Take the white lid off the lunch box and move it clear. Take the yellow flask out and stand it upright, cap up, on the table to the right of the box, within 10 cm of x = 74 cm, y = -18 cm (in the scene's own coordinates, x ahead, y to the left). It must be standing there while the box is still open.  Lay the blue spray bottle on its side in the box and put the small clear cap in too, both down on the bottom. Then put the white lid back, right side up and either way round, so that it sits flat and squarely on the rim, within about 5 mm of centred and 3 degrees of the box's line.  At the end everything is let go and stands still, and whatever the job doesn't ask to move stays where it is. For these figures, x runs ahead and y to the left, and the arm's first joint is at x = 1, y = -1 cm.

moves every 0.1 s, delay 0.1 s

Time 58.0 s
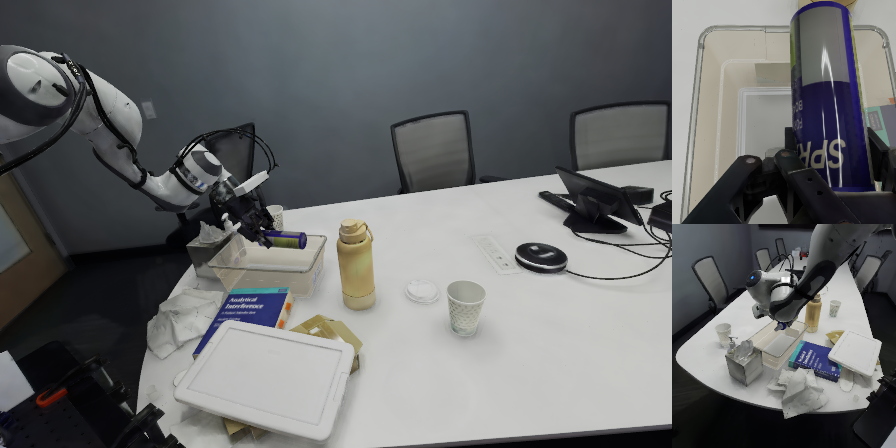C527 R442617464557580481472498404050e376498381

R498544516502497498490
R497550515502497499490
R497542515503497499490
R497542515503497500490
R497539515503497500490
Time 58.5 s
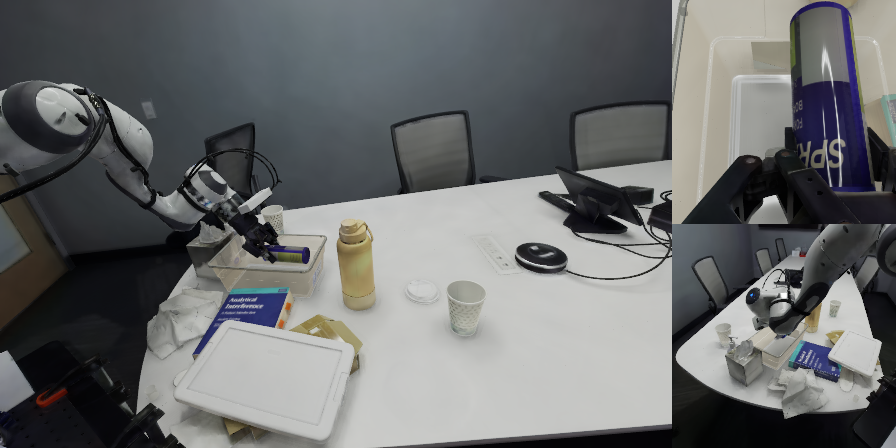C527 R443630464559578480472497404050e376509383

R497537515503498500490
R497532514504498501490
R496530513504498501490e506529501
R496527512504498501490
R495525512503498501490
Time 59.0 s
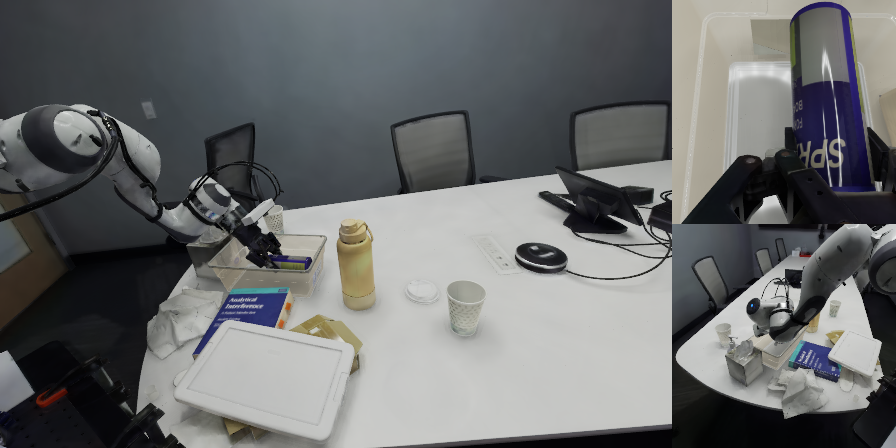C527 R443638465560577480472497404050e377517384

R494523512503498502490
R493522512503498502490
R493522511503498502490
R493522510503498502490
R492523510503498502490
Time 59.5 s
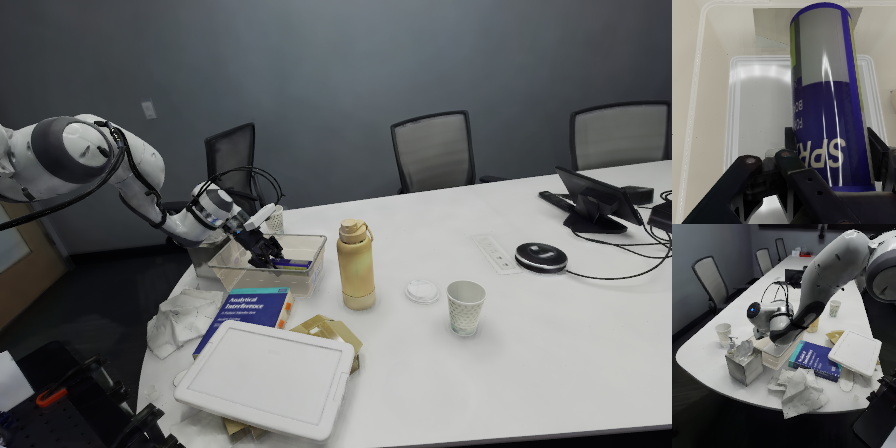C527 R444643465560577481472498404050e378522384

R492520509503498502490
R492517509503498502490
R492514510503498502490
R493513510503498502490
R493512509502498502518
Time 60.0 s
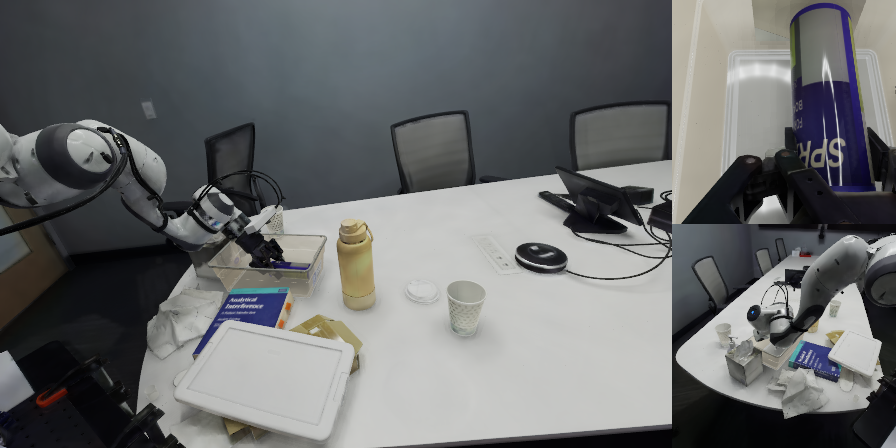C527 R444645466561577481472498404050e378524384

R494511508502498502518
R496509505502498501518
R497506503501499501511
R498505500
R499503499
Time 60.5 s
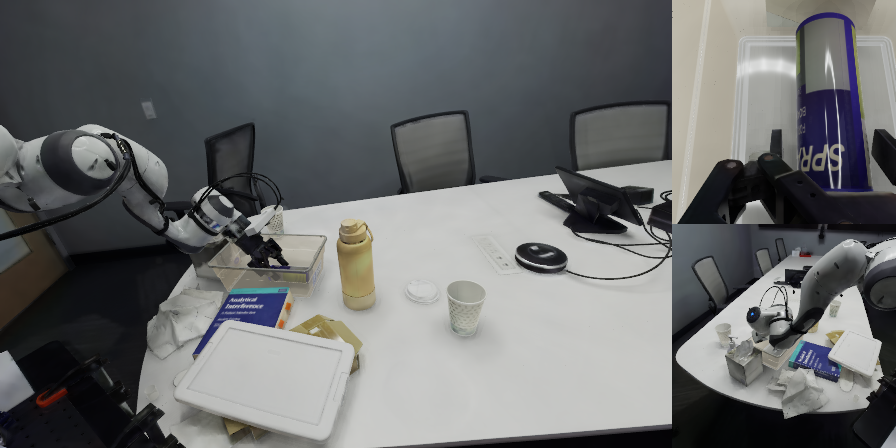C527 R442647468560578484474500403068e378526384

R499502499
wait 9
R498488500
R495476500
R491454499
R486435497499499501500
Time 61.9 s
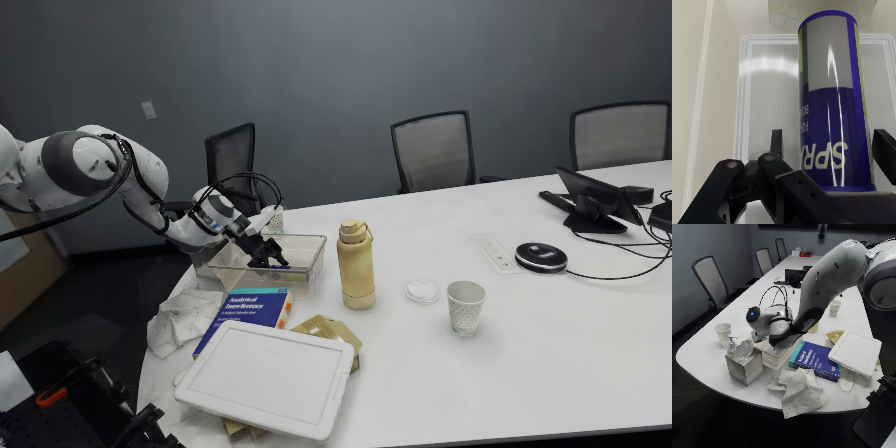C527 R442646469560579485474501403068e378524384

R478424484497496504484
R472419471495493507484
R476440467495494506488
R475457456494491509500
R474471449494488511500
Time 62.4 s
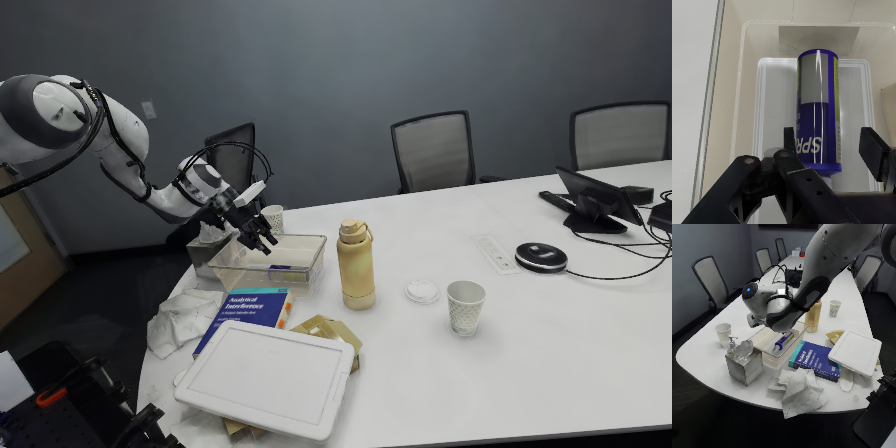C527 R437623470557581487478500402052e376504382

R474479446493486512500
R473482442494485513500
R473482439494484515500
R475484443495486514500
R475484442495485514500
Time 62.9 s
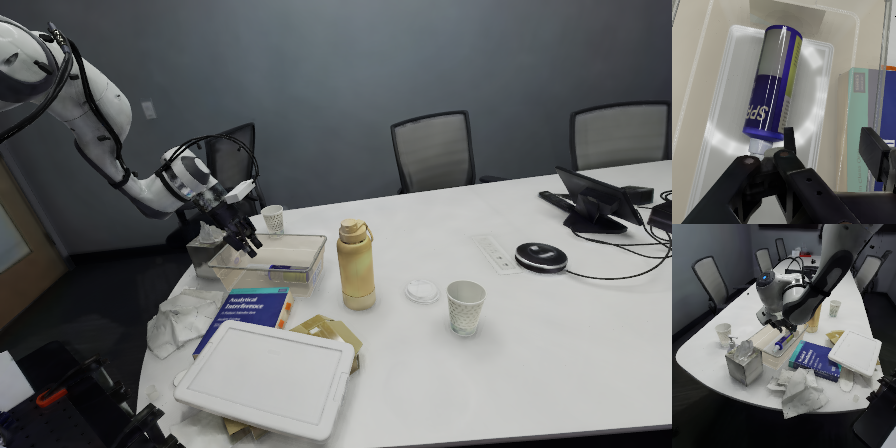C527 R429619457547588491494493400052e378486375

R474485441495484514500
R476486445495485513500
R476486444495485513500
R475485443495485514500
R476486447496486513500
